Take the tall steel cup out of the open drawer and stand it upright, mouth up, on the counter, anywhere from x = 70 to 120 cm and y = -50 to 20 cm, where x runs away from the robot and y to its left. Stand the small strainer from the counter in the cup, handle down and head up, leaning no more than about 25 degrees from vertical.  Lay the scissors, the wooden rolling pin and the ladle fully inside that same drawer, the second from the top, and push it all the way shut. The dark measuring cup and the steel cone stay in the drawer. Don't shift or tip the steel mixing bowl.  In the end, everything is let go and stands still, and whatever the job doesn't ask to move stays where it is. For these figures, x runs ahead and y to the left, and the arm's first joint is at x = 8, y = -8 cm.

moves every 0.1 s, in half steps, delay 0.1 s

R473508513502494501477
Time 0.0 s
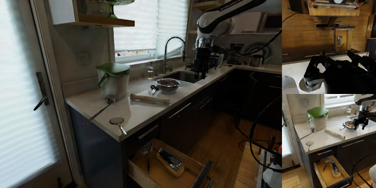C522 R582554447495598481428483432085e638466354

R448516525504490500477
R423524539506484500480
R427520538506486500489
R421520544504484500500
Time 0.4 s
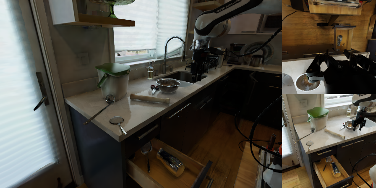C522 R577557448497598482431485429063e636466356

R417520549506484502500
R408518554506482502500
R422514545505486504500
R418516545505486504500
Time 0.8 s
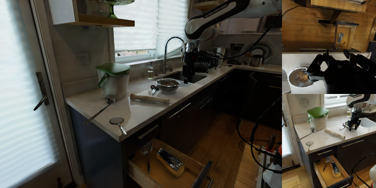C522 R567560453499599485437488424062e629468362

R415516548505484504500
R407518552506482502500
R421514544506486502500
R415518547506486502500
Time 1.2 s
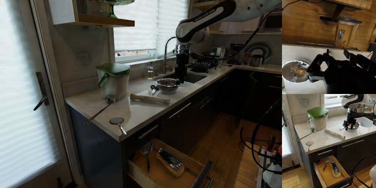C522 R556563458500599487442489419062e621470368

R412518550505484504500
R404518553507482505500
R420514546505486504500
R418520545506484502500
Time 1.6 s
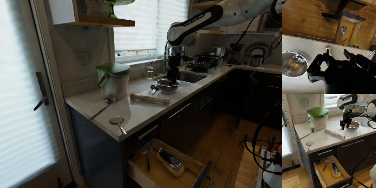C522 R546567463500600490448492415062e614474374

R413522548506484502500
R405526551507482503500
R420522546505484504500
R420530546506484502500
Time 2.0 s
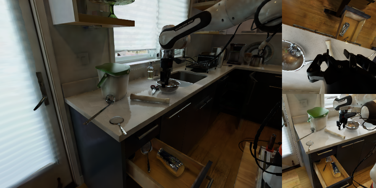C522 R536571468501600493455494411062e607479379

R419534548507484503500
R417538549507482503500
R426534542507484503500
R433534540506486502500
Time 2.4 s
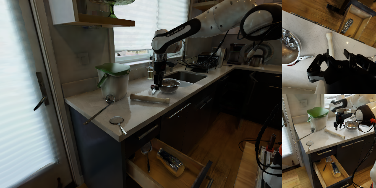C522 R526576472501600495461496408062e600485384

R442530538506488502500
R450524534506488502500
R455520532506488502500
R459516527506490502500
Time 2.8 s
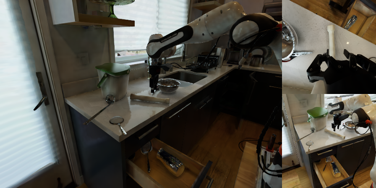C522 R520582475501600497466497406062e595491387

R465512525506492502500
R468510522506492502500
R471508521506492502500
R473506520506494502500
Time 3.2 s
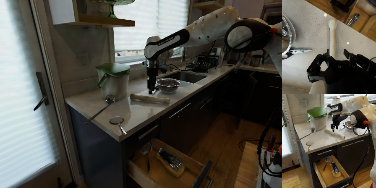C522 R517585477501600498469498405062e593494389

R473506520504494501500
R478504519504494501500
R481502516504494501500
R484498513
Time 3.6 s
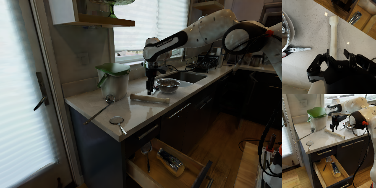C522 R514587478501600498470499404062e592496390

R487496512
R487494512
R489494511
R490496509
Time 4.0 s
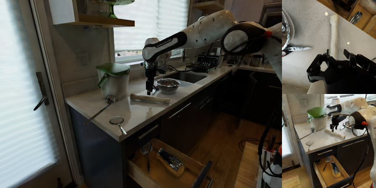C522 R514587479500600499471499404062e591497391

R495498507
R498500506
hold
hold
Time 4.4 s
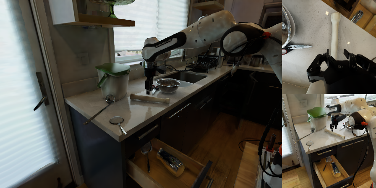C522 R512586480500600500472500404062e591498391

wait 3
R502526501
R501552503
R501570503
R502578501
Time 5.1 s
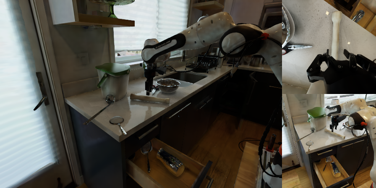C522 R512589481500600500472500404062e590499392

R503562497
R504542495
R503524493
R504514491
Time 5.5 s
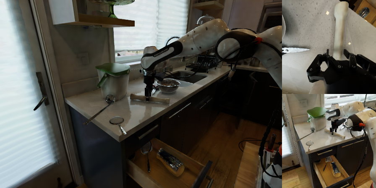C522 R512599482501600500473500404062e589503394

R504508491
R505506491
R505504491499500502460
R505504491499500502460
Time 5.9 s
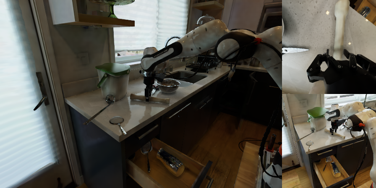C522 R512600482501600500473500404061e588503394

R506504490499500502460
R506502490499500502460
R505498491499500502460
R505494491497500501465
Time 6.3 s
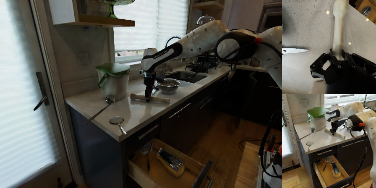C522 R512601481500600501473501404036e588503394

R504494491498500499465
R503494493498500499465
R500494496
R499496497
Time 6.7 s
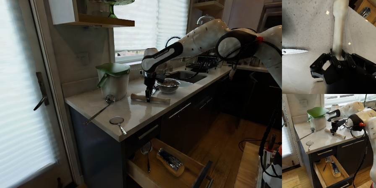C522 R513601481500600500473500404036e589502393

R498496499
R498496499
R499480497
R501466498
R505438491
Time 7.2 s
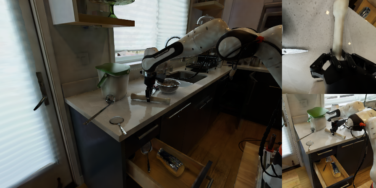C522 R513600481500600500473500404036e589501393

R511418487
R511432487
R510456491
R510484495
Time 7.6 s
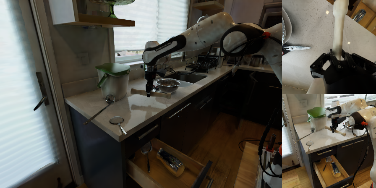C522 R513590480499600500473500404036e591497391

R510504497
R507510498
R506508500
R504504501
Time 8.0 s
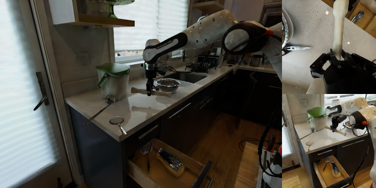C522 R514589479499600500473499404036e592496390

R501502503
R500502504
R500502506
R500502506
R500502506
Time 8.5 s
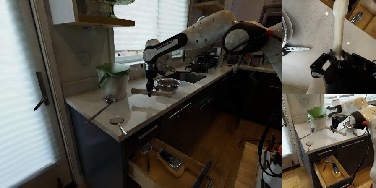C522 R514589478500600499473499404036e592496390

R500502506
R498500506
R498500506
R498498506
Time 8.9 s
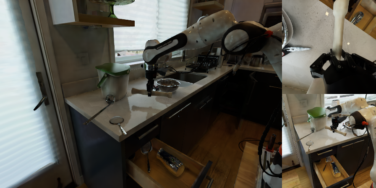C522 R514589478500600499473499404036e592496390

R499498504
hold
hold
hold
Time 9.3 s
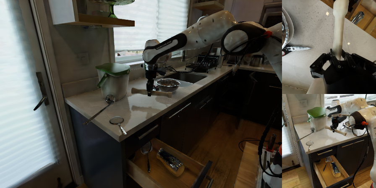C522 R514589479500600500473500404036e591497390

hold
R503490471499504502490
R506480445497506503490
R511470416494510504490
R514470420494510504490
R519466407493512506490
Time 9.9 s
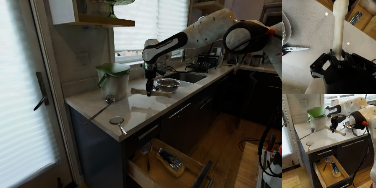C522 R513588475501600499472499404036e592495388

R523468397493512506490
R525470385493514508490
R521476401495512509490
R520482398494512510490
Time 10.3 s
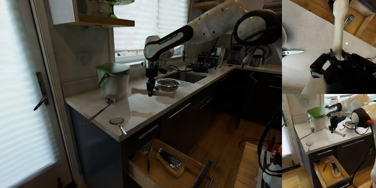C522 R515583464501600496468497405036e595488383

R520486394494514510490
R519490385493514512490
R514492403496512511490
R514492398496512511490
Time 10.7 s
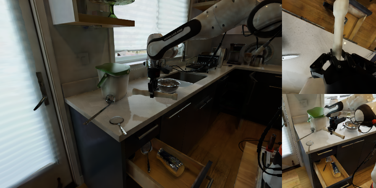C522 R517581452500600493464494407036e600482377

R516494392496514511490
R518498382495514513490
R515498401496512511490
R518498398496512511490
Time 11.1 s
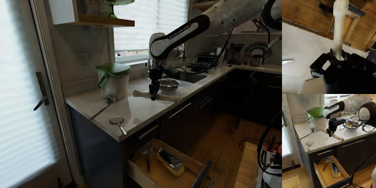C522 R518581440498600491460491409036e605477371

R519496396496514511490
R519498385495516513490
R516498403496512511490
R517496400496512511490
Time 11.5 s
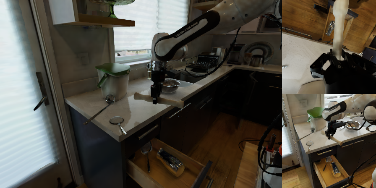C522 R519581428496599489456488411036e610473366

R519496396496514511490
R520498388496516511490
R517498406498512512490
R521498403498512512490
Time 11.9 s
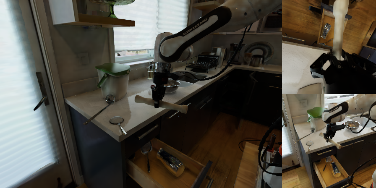C522 R520581416494599486453485413036e615470361

R522498399496514511490
R524500389496516511490
R521500407496514509490
R522504405498514510490
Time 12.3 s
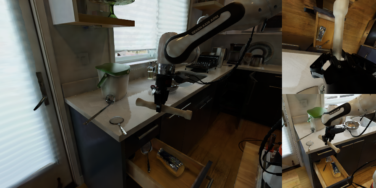C522 R521580404492598484450482415036e620468357

R521508403496514509490
R522514395496516509490
R521512414498514510490
R520528420496514509490
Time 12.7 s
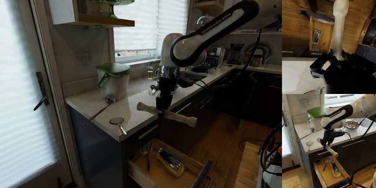C522 R522581392490598482446480418036e625467353

R521544424496518511490
R522560421494520510490
R519550439496516509490
R518562458497516507490
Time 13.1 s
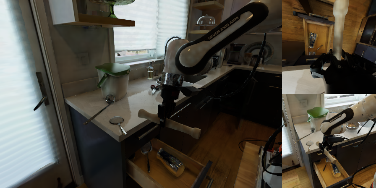C522 R523587382487597479443475422036e627467351

R513572477497518507490
R510590487496518509490
R507580492497514507490
R508588495498510506490
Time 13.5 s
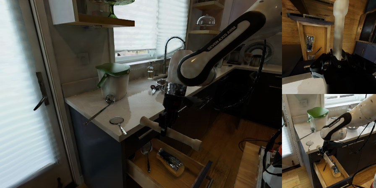C522 R524596378483596478438472427036e624467352

R505590498500508506490
R504600500500508506490
R507582498502508505490
R509586499503506503490
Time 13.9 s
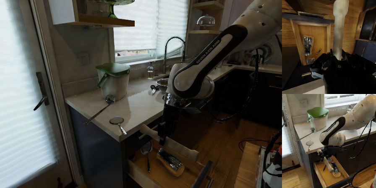C522 R523608378480595476436469430036e615469355

R506588500
R504596500
R504578501
R502584505
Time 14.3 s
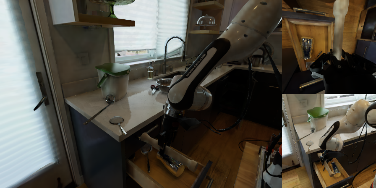C522 R524620377480595475435468431036e606473358

R502586507
R501596509
R505578510
R501584515
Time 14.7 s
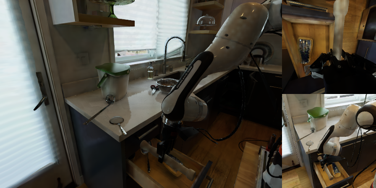C522 R523632377479595475435468431036e596479362

R497586520
R491592522
R495576519
R494580521
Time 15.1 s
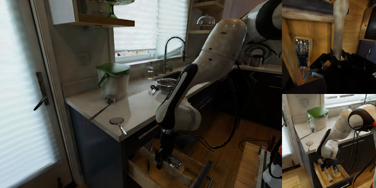C522 R522644379479595475436468431036e588487367

R492584521
R489590522506502500490
R495574519506502500490
R499574513504504500490
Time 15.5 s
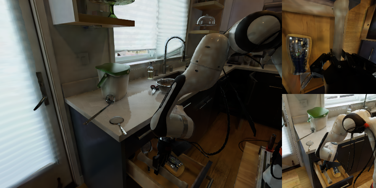C522 R519655381480595475436468430036e581496373

R503566508504504501490
R507560505506504502490
R509554505506504502490
R509546504506504502490
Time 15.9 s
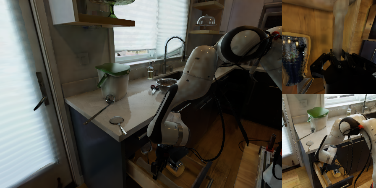C522 R518665382480595475436468430036e576504377

R509536504504504500490
R509524504504504500490
R509518504506504500490
R511514504506504500490
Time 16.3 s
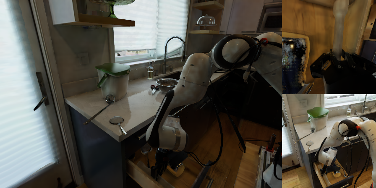C522 R518672382479595475436467431036e574510381

R514514503506504500490
R514516501506504500490
R514514501504502500490
R514508501
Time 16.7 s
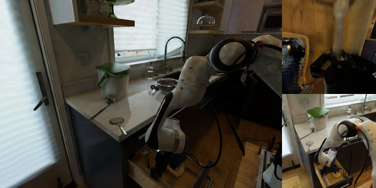C522 R518674382479595475436467431036e573513382

R514502501504504500490
R514498501506504500514
R516496502506502500511
R515494499504502500511
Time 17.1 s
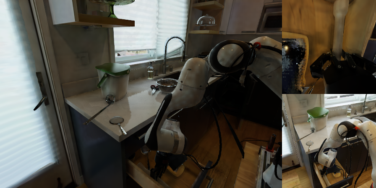C522 R518676382478595476435468431038e573514383

R518496498503500499505
R513496494
R510496495
R507496498
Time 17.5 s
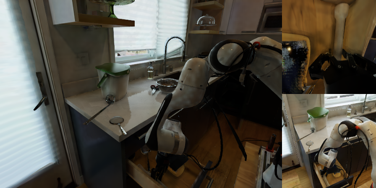C522 R519675382478595477435469431046e573514384

R504496501
R503494503
R501494503
R501494503
R501496503
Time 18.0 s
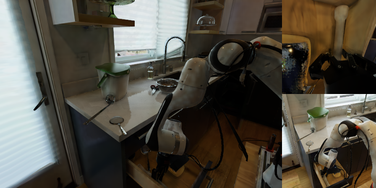C522 R520675382479595478435469431046e574514384

hold
hold
hold
hold
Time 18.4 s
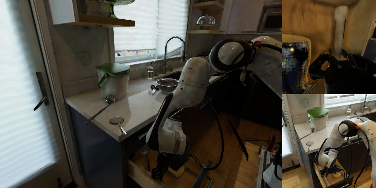C522 R520675382479595478435469430046e574513384

R510458513
R521414523501502498500
R526394534514504491530
R526386532526508482530
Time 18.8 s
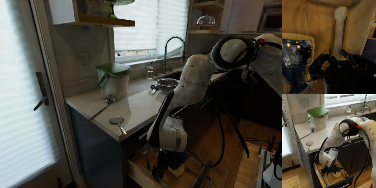C522 R521671386479596480435471430047e575509381

R525396523535510475528
R525408512539510472519
R526434516541512471511
R529456531542512469500
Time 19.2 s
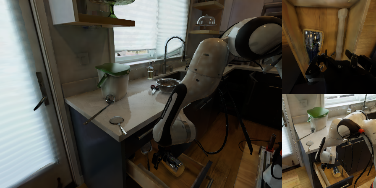C522 R524655393488599499430491430075e576497361

R532484551544514470500
R531506570545514468500
R525528580546512471500
R518540582543510472500
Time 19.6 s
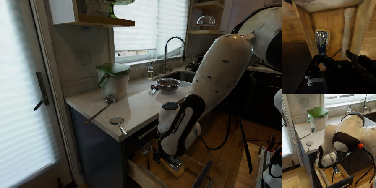C522 R529650398502598518425513435076e575497338

R506544578540508475500
R497538559529504481500
R491532552525502484500
R490526543523502485500
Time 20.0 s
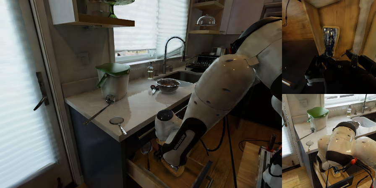C522 R532653407512594533425530442076e570507326

R491522539520502486500
R491520535518502486500
R492520531518502488500
R490520531518500488500
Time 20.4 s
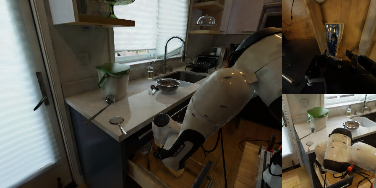C522 R533655411517590539425537446076e568514322

R493518529518500488500
R492518527516500487500
R492516521513500490500
R490512515510500491500
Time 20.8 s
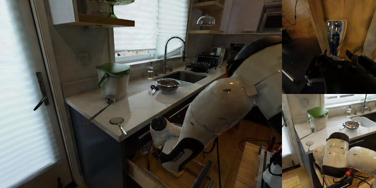C522 R533656414520588544426543448076e567518319

R491510512507500492500
R492508510507500494500
R490508509507498494500
R491508507505498493500
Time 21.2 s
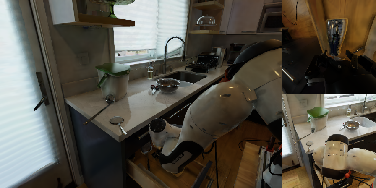C522 R533657415521587545426544449076e566520318

R493508506504498495500
R496506505
R499504504
hold
